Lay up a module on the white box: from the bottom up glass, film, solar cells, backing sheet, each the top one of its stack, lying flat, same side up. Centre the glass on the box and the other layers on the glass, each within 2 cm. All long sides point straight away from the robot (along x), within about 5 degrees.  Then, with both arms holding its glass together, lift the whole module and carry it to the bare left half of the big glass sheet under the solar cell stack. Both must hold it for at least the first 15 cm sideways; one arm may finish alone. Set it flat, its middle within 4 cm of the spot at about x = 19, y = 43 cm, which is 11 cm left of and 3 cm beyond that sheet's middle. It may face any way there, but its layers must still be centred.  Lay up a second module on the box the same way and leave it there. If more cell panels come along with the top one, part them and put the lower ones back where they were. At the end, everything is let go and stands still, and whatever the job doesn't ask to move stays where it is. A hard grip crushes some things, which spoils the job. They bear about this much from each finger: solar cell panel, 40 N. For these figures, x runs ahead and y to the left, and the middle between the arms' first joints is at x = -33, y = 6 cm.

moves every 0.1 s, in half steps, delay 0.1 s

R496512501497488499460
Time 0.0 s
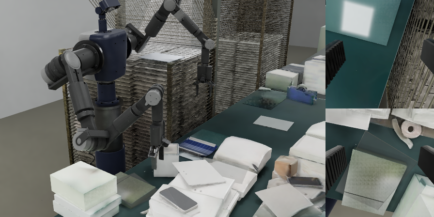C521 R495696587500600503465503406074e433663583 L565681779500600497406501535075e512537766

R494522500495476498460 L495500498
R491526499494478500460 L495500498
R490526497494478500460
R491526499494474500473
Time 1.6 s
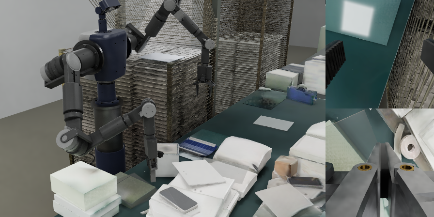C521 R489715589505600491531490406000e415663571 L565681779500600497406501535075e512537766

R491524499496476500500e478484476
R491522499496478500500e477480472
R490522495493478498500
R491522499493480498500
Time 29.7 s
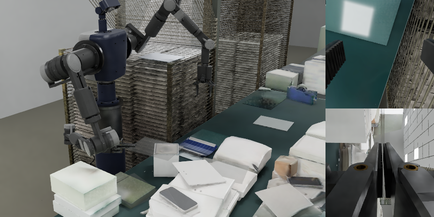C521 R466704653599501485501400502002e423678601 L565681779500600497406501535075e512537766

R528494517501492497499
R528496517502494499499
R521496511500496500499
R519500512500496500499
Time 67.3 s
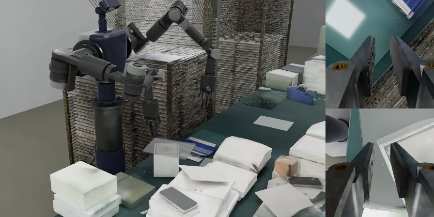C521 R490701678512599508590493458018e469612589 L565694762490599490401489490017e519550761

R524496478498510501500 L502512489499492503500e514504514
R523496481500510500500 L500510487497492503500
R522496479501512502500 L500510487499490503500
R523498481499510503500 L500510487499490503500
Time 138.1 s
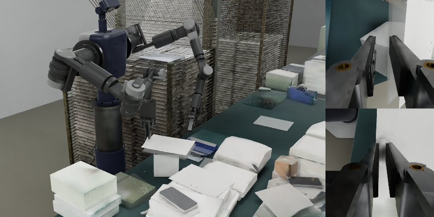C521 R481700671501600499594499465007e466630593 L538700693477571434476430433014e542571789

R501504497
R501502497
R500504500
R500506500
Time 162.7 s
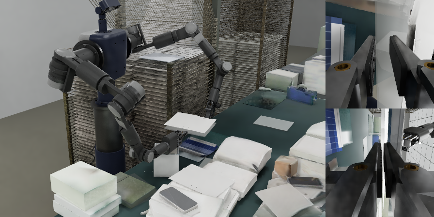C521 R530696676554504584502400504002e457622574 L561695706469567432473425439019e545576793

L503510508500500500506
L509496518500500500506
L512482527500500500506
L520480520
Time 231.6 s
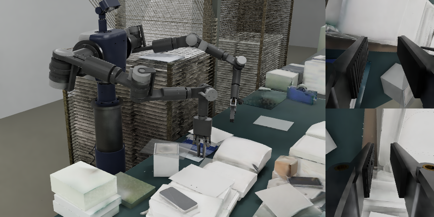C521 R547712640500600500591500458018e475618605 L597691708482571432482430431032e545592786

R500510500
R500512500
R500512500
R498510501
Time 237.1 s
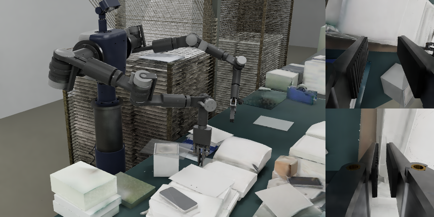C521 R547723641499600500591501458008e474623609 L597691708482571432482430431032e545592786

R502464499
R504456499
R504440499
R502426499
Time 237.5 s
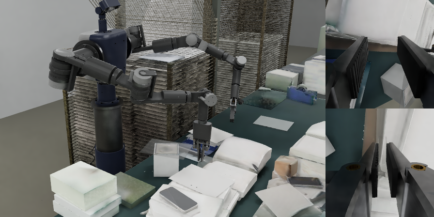C521 R547716641499600500591501458008e475620607 L597691708482571432482430431032e545592786

R504416499
R505412496
R505410496
R504410499
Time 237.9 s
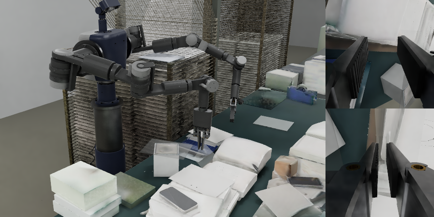C521 R547699641499600500591501459008e476612604 L597691708482571432482430431032e545592786

R504410499
R506410498
R506410498e504438500
R504410499e503436503
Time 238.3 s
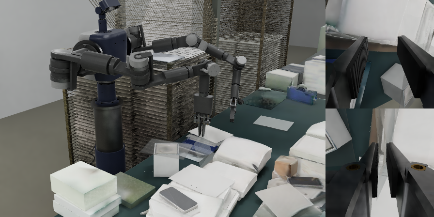C521 R547681642499600501591501459008e476602603 L597691708482571432482430431032e545592786

R502410495
R503412501
R489428510499498498493
R475444520
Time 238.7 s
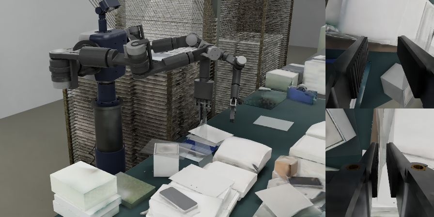C521 R546664641499600500591501458008e476592603 L597691708482571432482430431032e545592786

R475470518500496500493
R478488515
R478496515500496500493
R478498515
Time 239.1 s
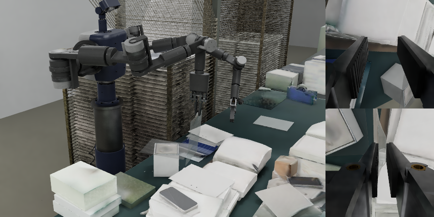C521 R542658645499600500592501460008e476589602 L597691708482571432482430431032e545592786

R480500514500496500493
R483500511
R488500507
R489500506
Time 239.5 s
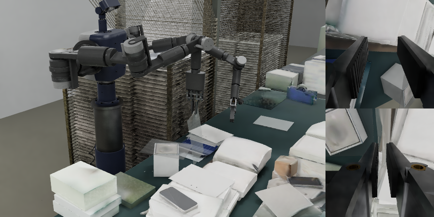C521 R537657648500600500593501463008e475589600 L597691708482571432482430431032e545592786

R488500509
R486500509500498500493
R488502509
R489502506
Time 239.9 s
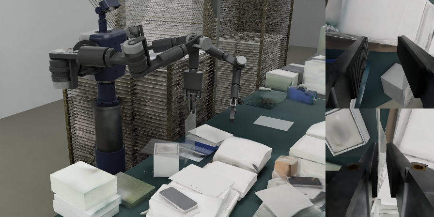C521 R535657650500600500593501464008e475590599 L597691708482571432482430431032e545592786

R489502506500498500493e498492494
R491502505e498492494
R492500503
R493498505
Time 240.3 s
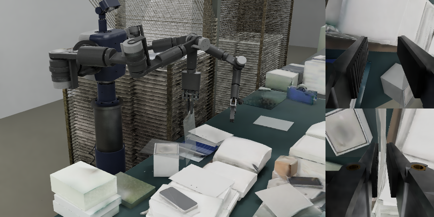C521 R533658651499600500593501464008e475589598 L597691708482571432482430431032e545592786

R493500505
R495500504500498500493
R494500502
R494500502
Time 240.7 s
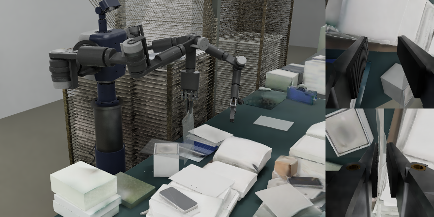C521 R532658652499600500594501465008e474589598 L597691708482571432482430431032e545592786

R496500501
R496500501
R497500503
R497500503
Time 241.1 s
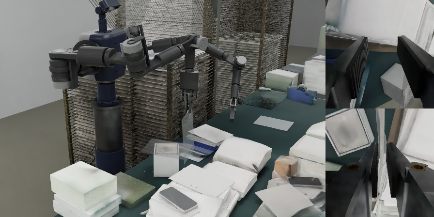C521 R531657653500600500594501465008e474589598 L597691708482571432482430431032e545592786

R494502502
R494502502
R496500501
R496500501500498500493
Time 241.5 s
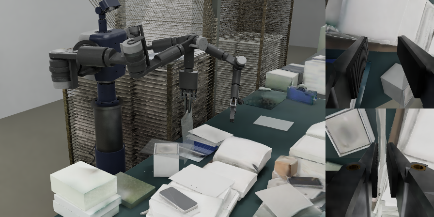C521 R530657653500600500594500465008e474590597 L597691708482571432482430431032e545592786

R496500501
R497500503
hold
hold
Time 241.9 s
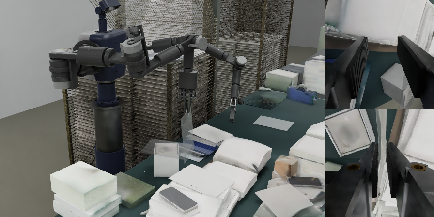C521 R530657654500600500594500466008e474590597 L597691708482571432482430431032e545592786

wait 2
R489508504
R479514506
R477516506
R477514508
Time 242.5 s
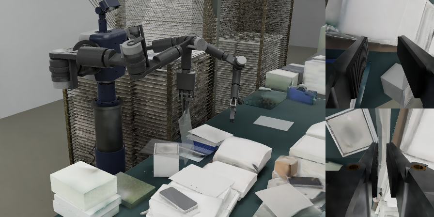C521 R527659655500600500594500466008e474591596 L597691708482571432482430431032e545592786

R481512507
R481512505
R477510506
R476510509
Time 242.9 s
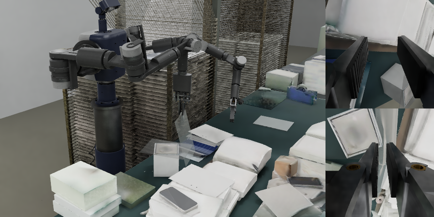C521 R522662656500600500594500466008e473593594 L597691708482571432482430431032e545592786

R474510510
R474512510
R479510508
R479510508
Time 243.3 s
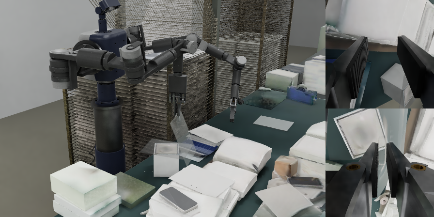C521 R517664658500600500594500466008e472594593 L597691708482571432482430431032e545592786

R477510506
R475512507
R476512509
R476512509
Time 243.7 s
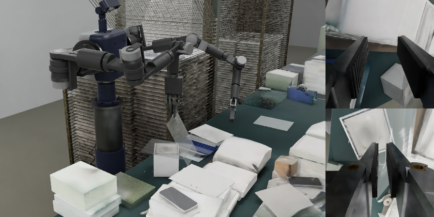C521 R513665660500600500594500466008e472596592 L597691708482571432482430431032e545592786

R479510508e499496496
R481514507e499496496
R481516505
R479518506
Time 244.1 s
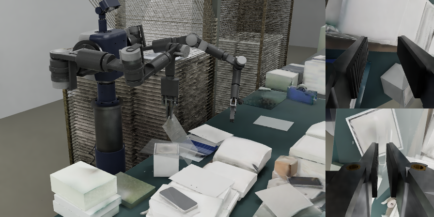C521 R508669662499600500594501466008e471597590 L597691708482571432482430431032e545592786

R479518508
R479518508
R481516507
R483516506
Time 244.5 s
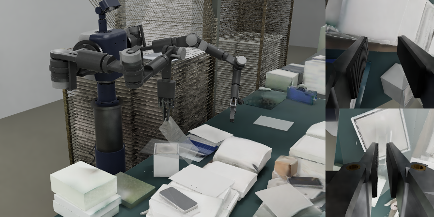C521 R504672663499600500594501466008e471598590 L597691708482571432482430431032e545592786

R481518505
R479520506
R479520508
R479520508
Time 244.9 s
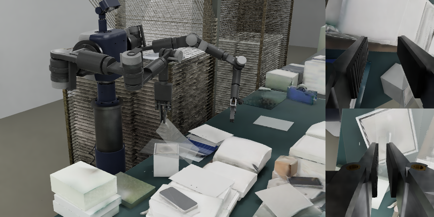C521 R500676664500600500594500466008e471601589 L597691708482571432482430431032e545592786

R481516507
R481518507
R481520507
R481520507e500498500
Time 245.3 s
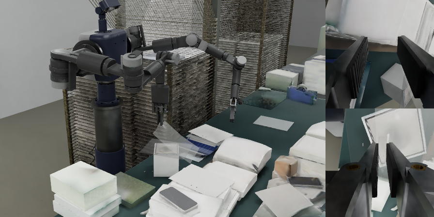C521 R496680666500600500594500466008e470603589 L597691708482571432482430431032e545592786

R481520507e501494502
R481520505
R484516504
R487516505
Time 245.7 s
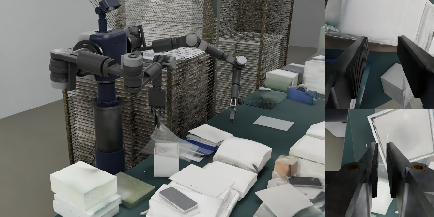C521 R493683667500600500594500465008e470603589 L597691708482571432482430431032e545592786

R485520506
R481522507
R481522507
R481522507e501496504
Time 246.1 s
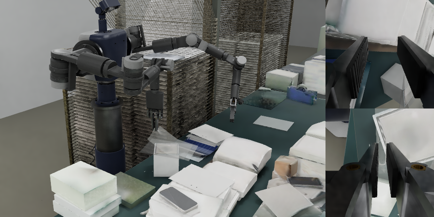C521 R489688668500600500594500465008e470605589 L597691708482571432482430431032e545592786

R489514504e503488503
R492514501
R489520504
R485522506
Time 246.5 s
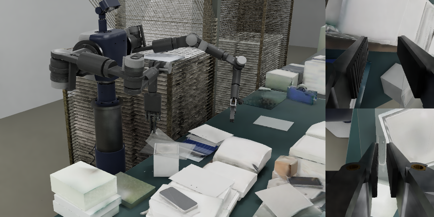C521 R487691669500600500594500465008e470605589 L597691708482571432482430431032e545592786

R483524506
R487518505
R489518504e504492505
R489520504e504490505
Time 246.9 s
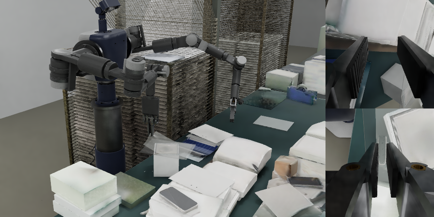C521 R484696670499600500594501465008e470608589 L597691708482571432482430431032e545592786

R492520501
R491518503
R492514503
R492514503
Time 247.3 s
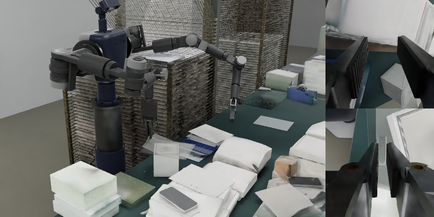C521 R482700670500600500594500465008e470607590 L597691708482571432482430431032e545592786

R494514502
R494514502e504490505
R494512502e505486507
R497510499
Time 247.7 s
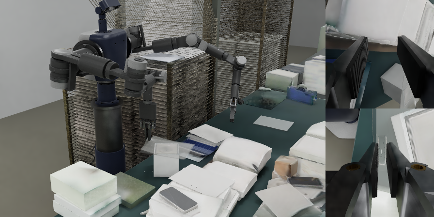C521 R480703671499600500594501466008e470608590 L597691708482571432482430431032e545592786

R498508501
R498504501
R498506501
R498508501
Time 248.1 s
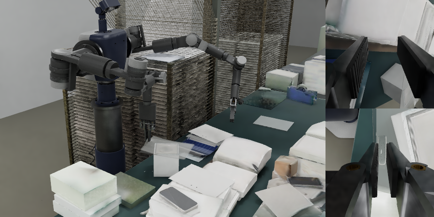C521 R480704671499600500594500466008e471607591 L597691708482571432482430431032e545592786

R498508501e505488507
R498506501e505486507
R501504497
R500504500
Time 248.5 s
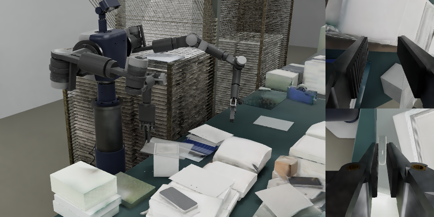C521 R479706671499600500594501466008e471606591 L597691708482571432482430431032e545592786

R498504501
R498506501
R500504500
R498504501e505488507
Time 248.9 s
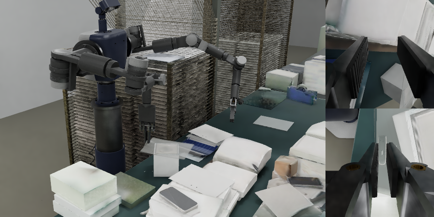C521 R480706671500600500594500466008e471607591 L597691708482571432482430431032e545592786

R501504502e505484509
R502504499
R500504500
R500504500
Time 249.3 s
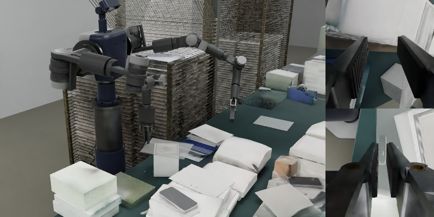C521 R479708672499600500594501466008e472605592 L597691708482571432482430431032e545592786

R500506500
R500504500
Re504490505
Re504490505
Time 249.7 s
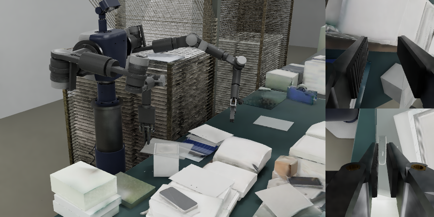C521 R479708671499600500594500466008e472605592 L597691708482571432482430431032e545592786

hold
hold
hold
R500500500500500500514 L493506509504502499486
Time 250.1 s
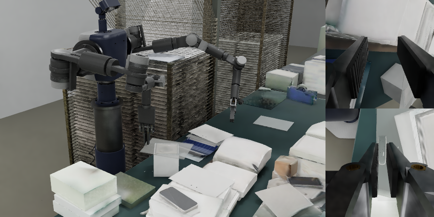C521 R479709672499600500594501466008e472604592 L597691708482571432482430431032e545591786

R500500500500500500512 L485512516506504498486
R500500500500500500510 L481510518506506498490
L481510518506506498500
L481510518505506496500
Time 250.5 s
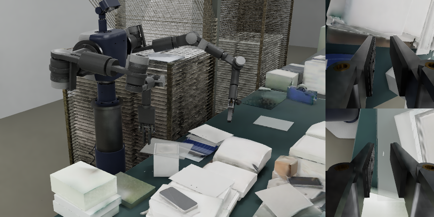C521 R479708672499600500594501466018e472604592 L594693710481573435479432430016e545589786

Re505486507 L481510518505506496500
Re505484507 L481508518506506498500
L487506511
L489508510503502497500e495488487
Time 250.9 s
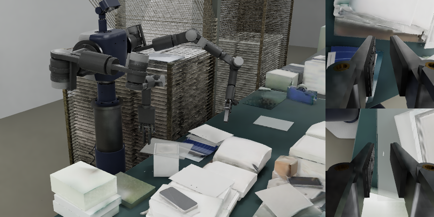C521 R479708672499600500594501466018e472603593 L590696715480576439474436428016e545584786

L485512516503504497500e494484485
L482512520506506498500
L482514520506506498500
Re505486507 L483512517506506498500
